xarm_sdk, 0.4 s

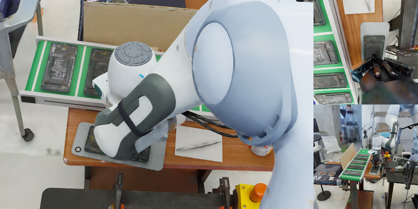R 460 115 24, 0 -1 -100, -98 20 0, 0. Camera 1 200 893, 54 -18 -82, -9 -98 15
arm.set_servo_cartesian([460.4, 115.2, 23.7, -179.9, -0.8, -101.8])
arm.set_gripper_position(4)

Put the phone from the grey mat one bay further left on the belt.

arm.set_servo_cartesian([462.2, 116.9, 31.7, -179.9, -0.3, -102.6])
arm.set_gripper_position(512)
